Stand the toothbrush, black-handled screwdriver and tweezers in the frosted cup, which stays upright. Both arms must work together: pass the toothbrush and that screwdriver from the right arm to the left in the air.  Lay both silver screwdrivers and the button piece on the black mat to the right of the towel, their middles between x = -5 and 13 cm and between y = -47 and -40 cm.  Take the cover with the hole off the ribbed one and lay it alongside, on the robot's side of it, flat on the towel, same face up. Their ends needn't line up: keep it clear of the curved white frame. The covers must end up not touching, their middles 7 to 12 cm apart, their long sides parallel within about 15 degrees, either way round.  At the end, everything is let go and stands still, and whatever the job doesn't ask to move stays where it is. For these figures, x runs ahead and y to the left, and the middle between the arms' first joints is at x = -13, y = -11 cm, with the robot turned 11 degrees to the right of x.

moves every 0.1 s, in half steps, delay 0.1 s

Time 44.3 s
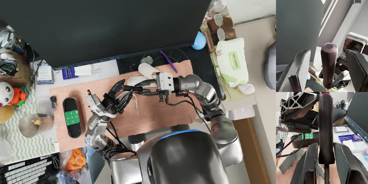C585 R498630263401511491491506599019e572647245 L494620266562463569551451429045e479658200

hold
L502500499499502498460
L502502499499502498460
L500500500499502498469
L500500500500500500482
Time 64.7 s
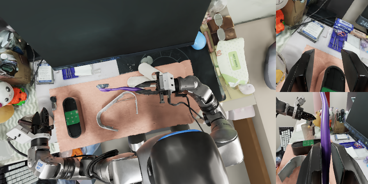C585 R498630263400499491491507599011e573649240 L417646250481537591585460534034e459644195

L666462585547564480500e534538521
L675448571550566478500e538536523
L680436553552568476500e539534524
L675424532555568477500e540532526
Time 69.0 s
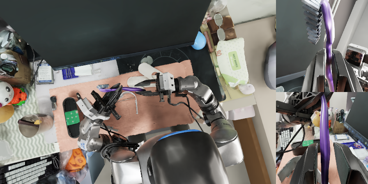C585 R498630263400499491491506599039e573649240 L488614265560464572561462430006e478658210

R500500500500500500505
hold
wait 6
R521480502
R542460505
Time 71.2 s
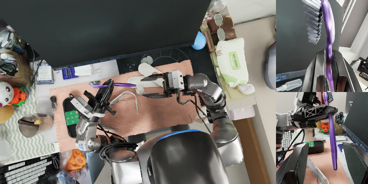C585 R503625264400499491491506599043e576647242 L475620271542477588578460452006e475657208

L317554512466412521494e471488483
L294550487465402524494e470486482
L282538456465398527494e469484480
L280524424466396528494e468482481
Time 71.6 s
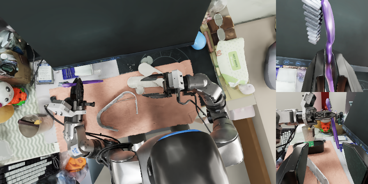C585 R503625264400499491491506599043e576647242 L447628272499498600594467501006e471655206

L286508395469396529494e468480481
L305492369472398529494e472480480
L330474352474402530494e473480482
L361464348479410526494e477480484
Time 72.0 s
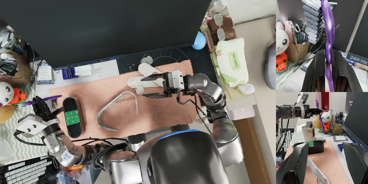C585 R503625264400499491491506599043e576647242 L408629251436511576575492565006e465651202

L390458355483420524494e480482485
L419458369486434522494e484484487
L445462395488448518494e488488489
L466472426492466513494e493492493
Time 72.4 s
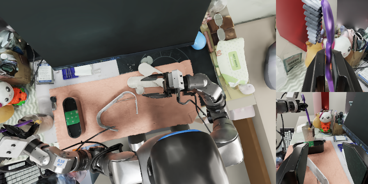C585 R503625264400499491491506599043e576647242 L392623229410507544544506590006e461648201

L484482460496482508494e497496495
L492490478498490504494
L496490488498494504494
L498490489
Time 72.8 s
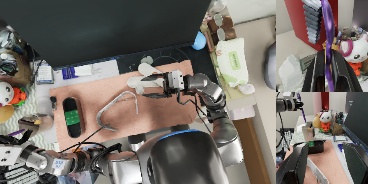C585 R503625264400499491491506599043e576647242 L391622225408506538538508592006e461648200

L499490491
L497490492
L498494494
L498496494
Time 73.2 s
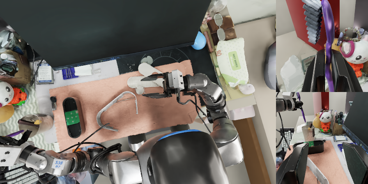C585 R503625264400499491491506599043e576647242 L390621225407506537537509592006e461648200

L499498496
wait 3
L497506502501502497494e500500500
L485526506499502491494e498498501
L469554512495502482494e495496503
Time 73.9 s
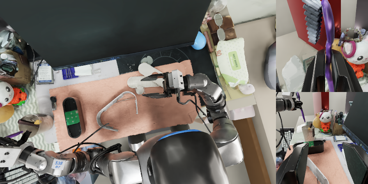C585 R503625264400499491491506599043e576647242 L390621224407506536536509593006e460647200

L459582518491502472494e492494506
L457602522488502465494e490492507
L460616520486502461494e488490508
L469618514486502461494e491492508
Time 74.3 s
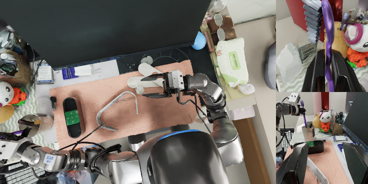C585 R503625264400499491491506599043e576647242 L382638227410527535539508592006e459646201

L478612510485500467494e493494507
L487590506487500475494e495494506
L493558505491500484494e496496505
L496526505497500492494e498498504
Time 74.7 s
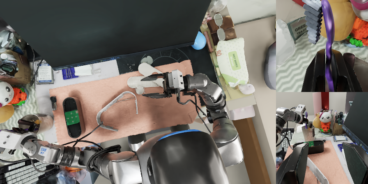C585 R503625264400499491491506599043e576647242 L380655227416545532540509591006e458645202

L499506506
L501502504
L501502504
L502502506
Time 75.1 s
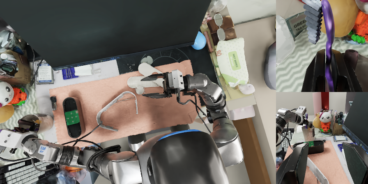C585 R503625264400499491491506599043e576647242 L379656227416545531539510591006e458645202

L501500504
L501500504
L502502503
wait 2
L501500502500502500514
L501500502500502500511
L500500500500500500507
hold
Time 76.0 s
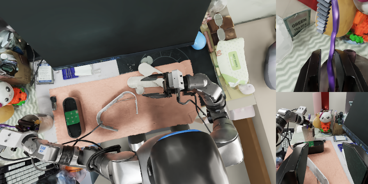C585 R503625264400499491491506599043e576647242 L380656228417545532540509591016e458645202

L507492495
L517486493
L533468485
L543452478
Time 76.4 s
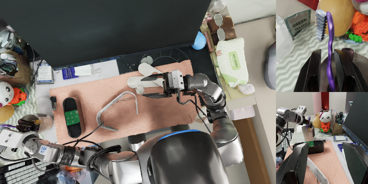C585 R503625264400499491491506599043e576647242 L382654227417545532540509591016e458645201

L541446479
L534452482
L518472488
L507488493
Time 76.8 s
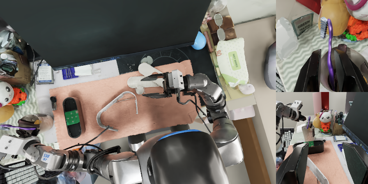C585 R503625264400499491491506599043e576647242 L388646224417545532540509591016e459645199

L501498497
L498498497
L498498497
hold
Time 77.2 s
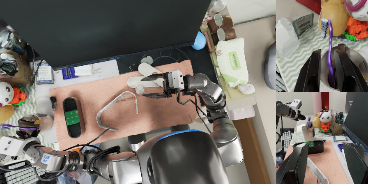C585 R503625264400499491491506599043e576647242 L388645224417545532540509591016e458645199

hold
hold
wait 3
R497508499498498494500e501498504
R490534492499496481500e502494511
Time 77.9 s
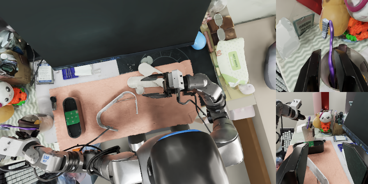C585 R503625264400500491491506599043e576647243 L388645224417545532540509591016e458645199

R483570485497494461500e502488518
R482610478496492442500e504484524
R496640476499492428500e505480528
R517660479503494416500e506476530
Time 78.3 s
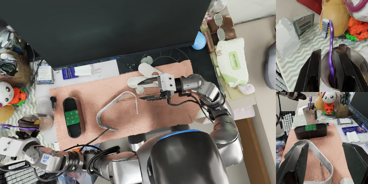C585 R501637261404524486488510599043e576644246 L388645224417545532540509591016e458645199

R544664487508496409500e504474531
R569656498514500408500e505472528
R587638510519502414500e507474524
R592610517519504426500e506476520
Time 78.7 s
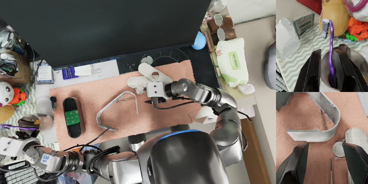C585 R511667260435575489492508599043e578639252 L388645224417545532540509591016e458645199

R583578518518504441500e505482514
R557548516513502462500e501488509
R530522511508502480500e501496504
R510508508504502492500
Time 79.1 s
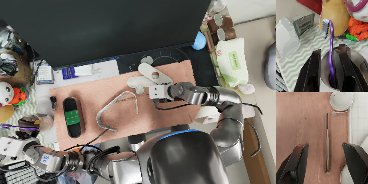C585 R521677261456590495494503600043e578636254 L388645224417545532540509591016e458645199

R503502505
R499500506
R499498506
R499498506
R499500506
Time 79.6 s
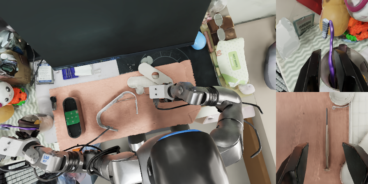C585 R522678262458591496494502600043e578636254 L388645224417545532540509591016e458645199

hold
hold
hold
hold
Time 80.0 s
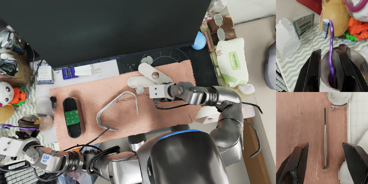C585 R522678262458591497495501600043e578637254 L388645224417545532540509591016e458645199

hold
R496514501e501502497
R492542503e499510491
R491554501500498500500e499512488
R497540499e502508492
R499516498
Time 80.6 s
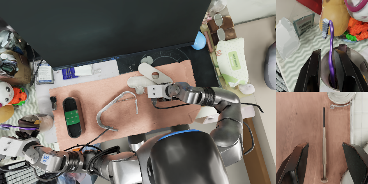C585 R521684263458591497494501600043e578638253 L388645224417545532540509591016e458645199

R501504497
R503502498
R503502498
R503502498
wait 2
R501502497498500501460
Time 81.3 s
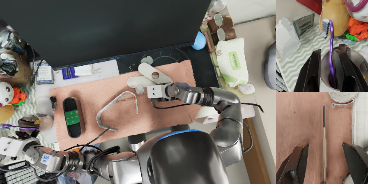C585 R521685263458591497494501600043e578638253 L388645224417545532540509591016e458645199

R501502497498500501460
R502500499499500498473
R503500501499500498493
hold
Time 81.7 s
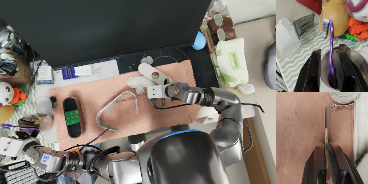C585 R520685263458590496493501600005e578638253 L388645224417545532540509591016e458645199

hold
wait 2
R501490502
R501480502
R517456510
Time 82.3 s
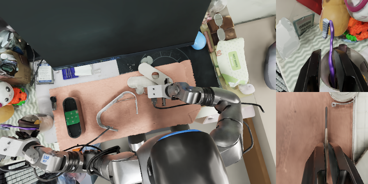C585 R521684263459591496494501600005e579637253 L388645224417545532540509591016e458645199

R528436520
R548426530
R557424534502498506496
R546436531502498506496
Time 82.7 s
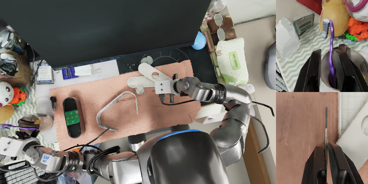C585 R530675267461592497495502600005e584630254 L388645224417545532540509591016e458645199

R528450522501496509496
R507470510500496507496
R498484508502498506496
R492492503
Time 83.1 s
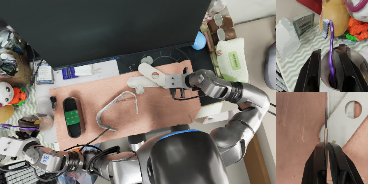C585 R536668270460591496494502600005e591623253 L388645224417545532540509591016e458645199

R493494505
R493494505
R493494505
R495496503
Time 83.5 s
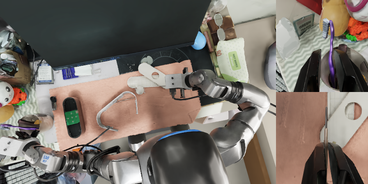C585 R536668270459591496494501600005e591623253 L388645224417545532540509591016e458645199

R497496502
hold
hold
hold
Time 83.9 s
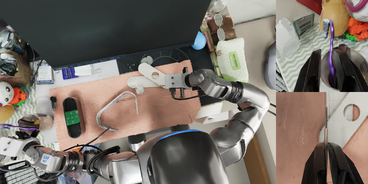C585 R535667271458591496494501600005e591623253 L388645224417545532540509591016e458645199

hold
R503502508500504500496e502502496
R510508525499518503496e504504492
R526516552499538506496e507510485
R547526575500558507496e512514479
R570532590500572507496e513516474
R595538595499582506496e514518471
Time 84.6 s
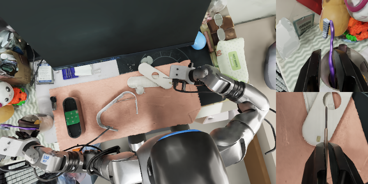C585 R541671280456589506519502598005e592625250 L388645224417545532540509591016e458645199

R620544590499590503496e514516468
R642546575502592499496e514514468
R650544552499586496496e514512468
R642538533499576496496e512510472
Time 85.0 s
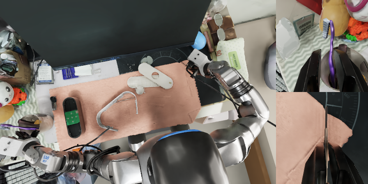C585 R565681294467590529571503570005e595628244 L388645224417545532540509591016e458645199

R621530516500562493496e510506479
R582520507501540494496e507502485
R541508503501520497496e503500493
R517502500499506498496
